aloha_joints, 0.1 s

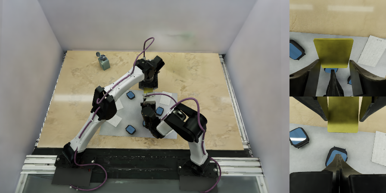R joints 52 115 37 61 44 10, 349 -36 44, 97 13 -22, 14 -99 1, 0. L joints -41 146 146 -71 -15 -43, 418 -36 88, 39 -2 -92, 6 -100 4, 53. Camera -156 -34 966, 50 1 -86, 6 -100 2
[-0.721, 2.548, 2.548, -1.240, -0.257, -0.745, 0.61, 0.915, 2.001, 0.650, 1.072, 0.762, 0.180, 0.00]

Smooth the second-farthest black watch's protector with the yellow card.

[-0.721, 2.548, 2.548, -1.240, -0.257, -0.745, 0.14, 0.916, 2.019, 0.654, 1.091, 0.770, 0.197, 0.00]
